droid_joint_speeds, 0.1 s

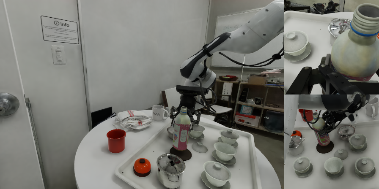R joints -12 59 1 -77 50 99 38, 636 74 140, -20 82 -54, 97 25 2, 67. Camera 425 611 435, 61 -75 -26, -77 -64 2

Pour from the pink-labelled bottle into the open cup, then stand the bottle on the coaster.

[0.00, 0.00, 0.00, 0.00, 0.00, 0.00, 0.00, 0.68]
